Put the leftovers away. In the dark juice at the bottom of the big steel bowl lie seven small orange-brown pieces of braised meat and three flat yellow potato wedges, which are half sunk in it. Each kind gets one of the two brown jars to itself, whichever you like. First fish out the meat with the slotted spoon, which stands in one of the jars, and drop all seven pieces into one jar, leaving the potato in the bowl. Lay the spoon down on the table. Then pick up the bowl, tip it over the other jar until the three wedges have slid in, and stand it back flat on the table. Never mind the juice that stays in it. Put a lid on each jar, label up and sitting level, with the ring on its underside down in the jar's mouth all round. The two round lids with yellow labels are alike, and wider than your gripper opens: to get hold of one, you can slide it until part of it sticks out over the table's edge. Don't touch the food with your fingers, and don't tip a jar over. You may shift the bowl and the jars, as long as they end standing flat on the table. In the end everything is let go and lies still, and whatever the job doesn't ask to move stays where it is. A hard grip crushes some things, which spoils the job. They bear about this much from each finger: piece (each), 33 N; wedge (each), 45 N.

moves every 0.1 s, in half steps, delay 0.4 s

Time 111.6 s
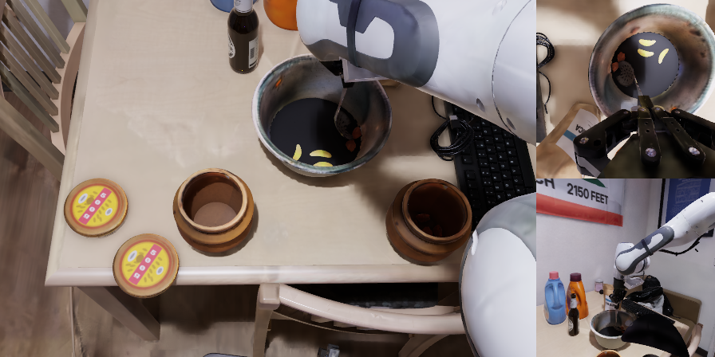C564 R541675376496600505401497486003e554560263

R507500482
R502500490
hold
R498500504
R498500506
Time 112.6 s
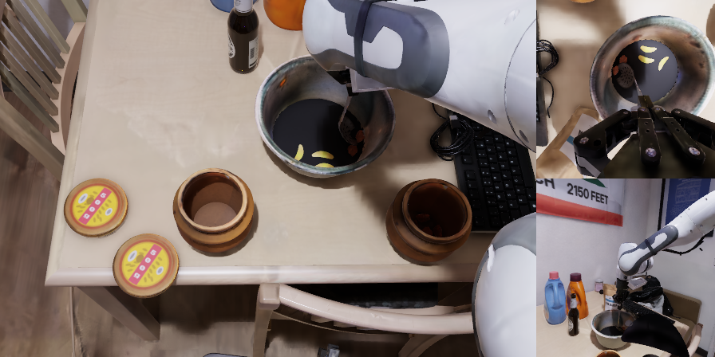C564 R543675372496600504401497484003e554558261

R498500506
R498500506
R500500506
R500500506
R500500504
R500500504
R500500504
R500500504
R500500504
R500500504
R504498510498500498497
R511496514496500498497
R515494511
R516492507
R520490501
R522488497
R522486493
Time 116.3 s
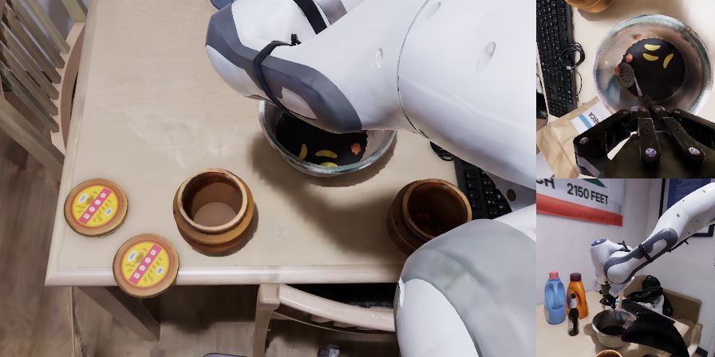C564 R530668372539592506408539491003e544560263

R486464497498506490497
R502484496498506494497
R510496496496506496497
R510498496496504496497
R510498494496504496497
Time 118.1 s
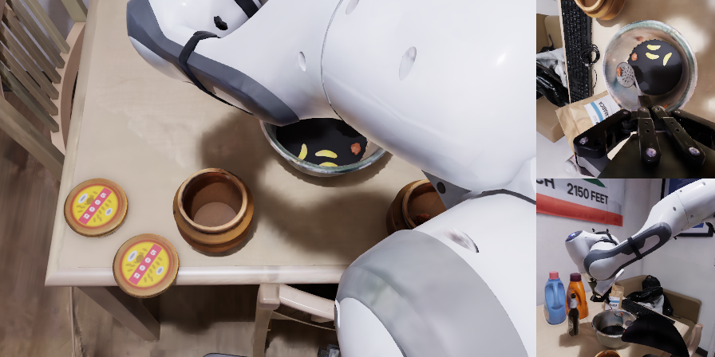C564 R522657371551586505414551492003e538561263

R598478327503494524497
R600488331503494528497
R599490353504494536497
R594490376504494542497
R584488412506494550497
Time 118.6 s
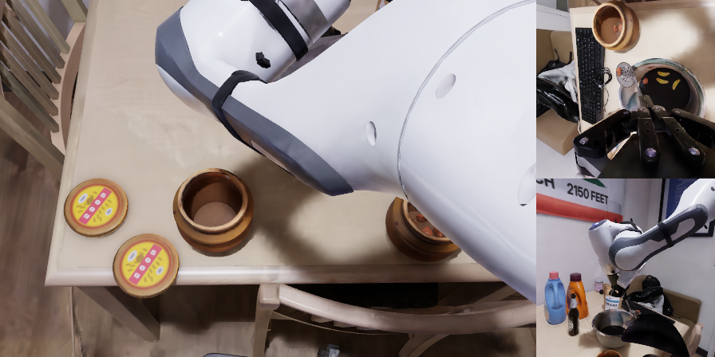C564 R536648348547588502412547494003e544551240

R577488442506494554497
R571488467507494556497
R567490483507496558497
R566494493507496558497
R566496499507496556497
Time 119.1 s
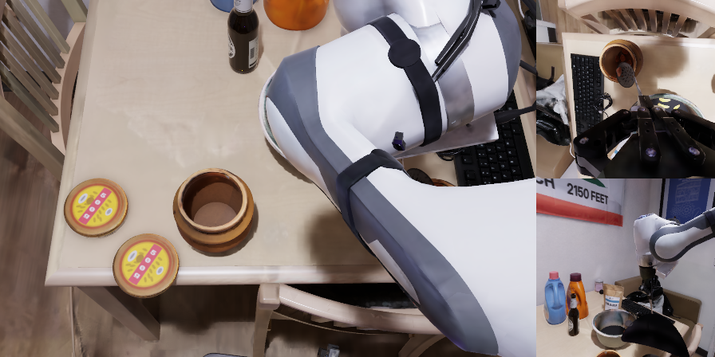C564 R553645329524597500403524493003e552548215

R568496505507498556497
R568494507505498556497
R570500509503498556497
R573504513501498556497
R575512517500498554497
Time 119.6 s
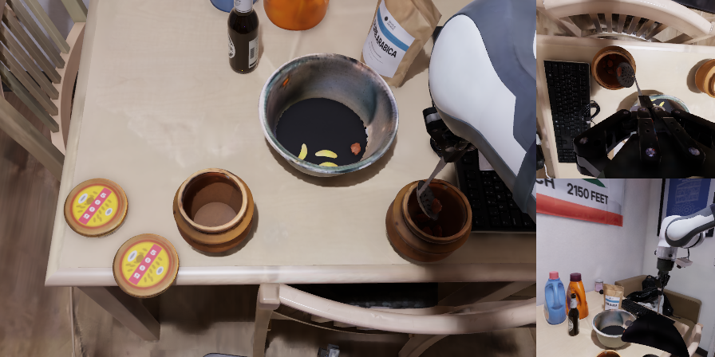C564 R567644327488599501401488493003e558548211

R577518521500498554497
R575524521500498550497
R575528523500498548497
R563528523500498538497
R553526522499498532497
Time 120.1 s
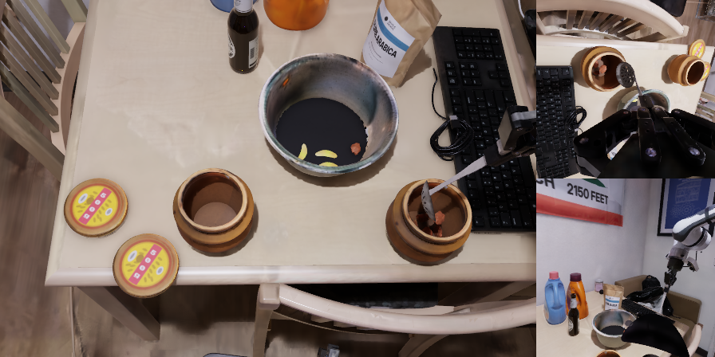C564 R579644326453588500412453494003e562549221

R531508521501498514497
R511488518502498502497
R479460519505502486497
R453438520507504474497
R421434534504512460497
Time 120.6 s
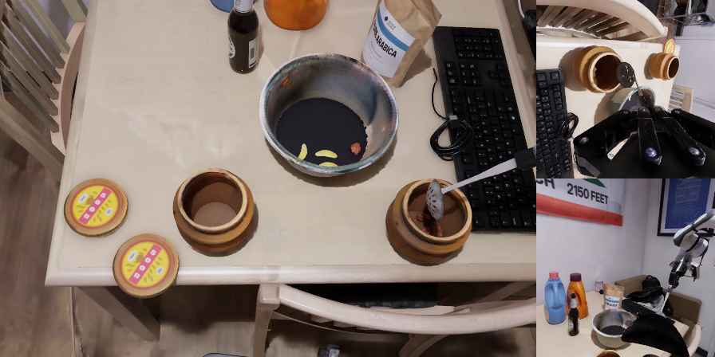C564 R589648327433575498426433495003e564550238

R394434547506520454497
R367454566506526452497
R355474579506532454497
R358500591504534456497
R366520600502536456497
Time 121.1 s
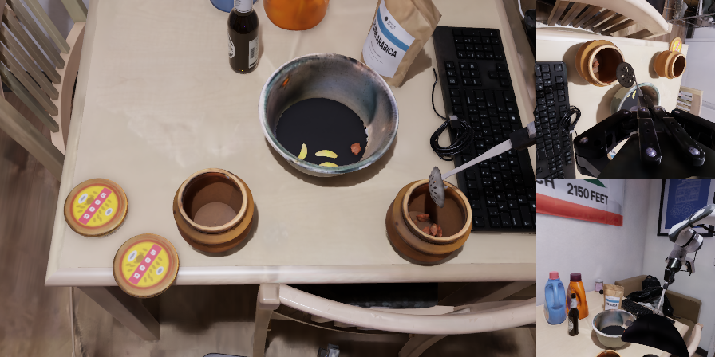C564 R582641334447585497415447496003e562550236

R379538608500536460497
R389548617498538462497
R411560616496534466497
R427568615497532470497
R456580594499528476497
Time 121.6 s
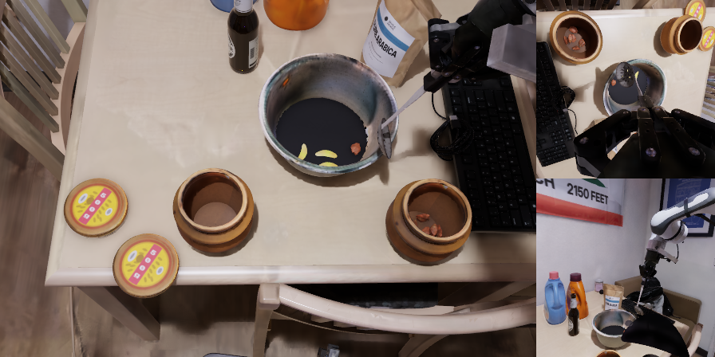C564 R556637350471596504405470510003e556548231

R475588573499524482497
R496592550499520486497
R506594534501518488497
R509594524502516490497
R507594518502516492497
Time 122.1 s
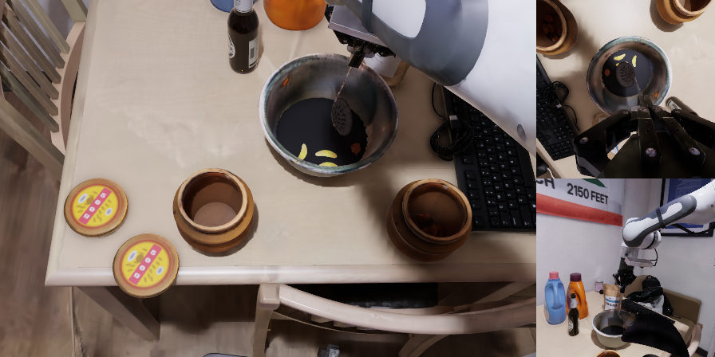C564 R537651367492600503405491529003e548552247

R504566510504510494497
R504540506504508496497
R502514504506504498497
R502500502506504500497
R502494502506502500497
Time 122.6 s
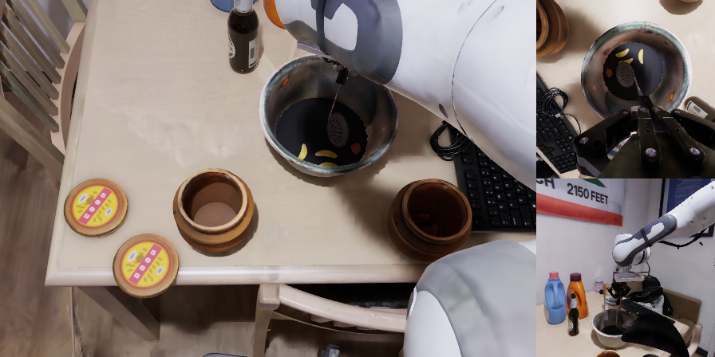C564 R537668371498600501407498538003e545557257

R504496500506502500497
R504496498
R504498494
R504498490
R504496490
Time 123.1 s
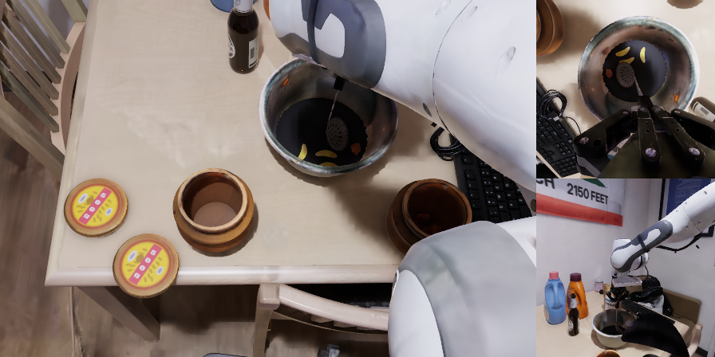C564 R537670372500600502408499539003e544558260

R502496492
R500496496
hold
hold
hold
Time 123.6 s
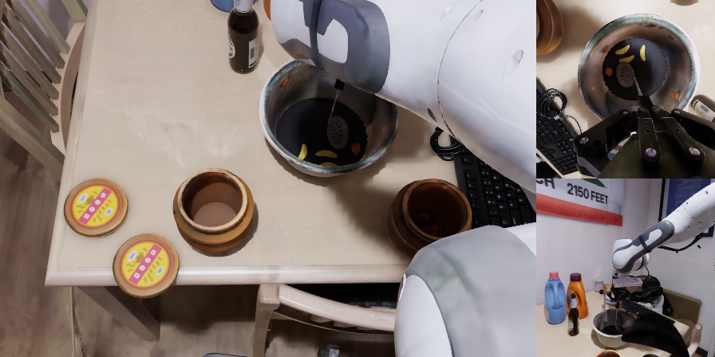C564 R538670371500600504408498539003e545557259

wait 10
R500512504
R500520504
R500526504502498498497
R500532504
R502526500
R502518498
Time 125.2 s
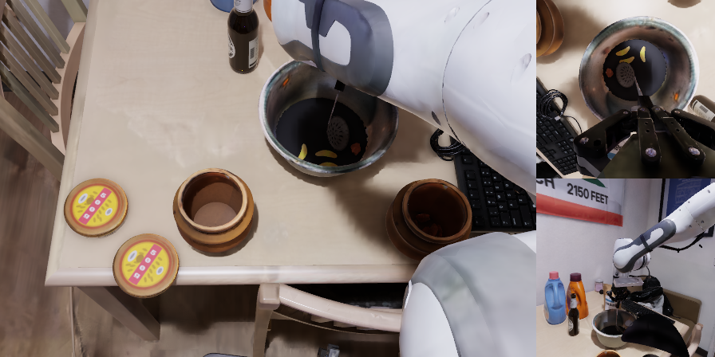C564 R537670371499600504408498539003e545557258

R508510496
R512504493
R516502493
R518502489
R519502487
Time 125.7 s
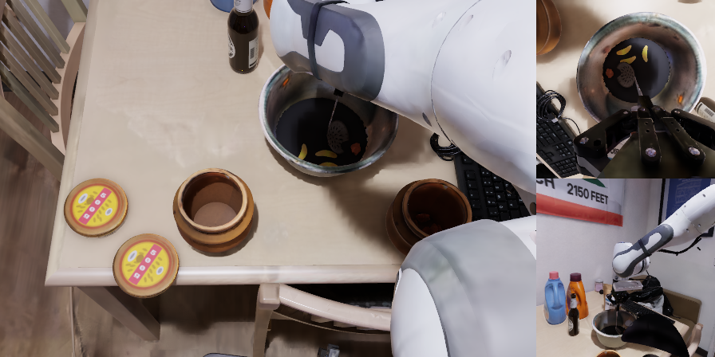C564 R538675371500600504408499539003e544558260

R519502485
R519502483
R519502481
R519502479
R519502479
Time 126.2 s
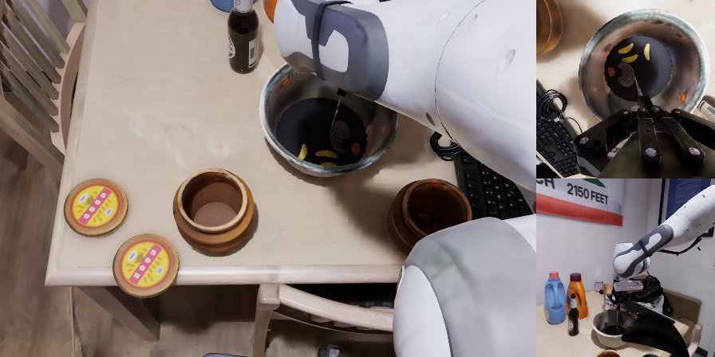C564 R540675372501600505408499540003e545558260

R519502479
R519502479
R519502479
R519502477
R519502477
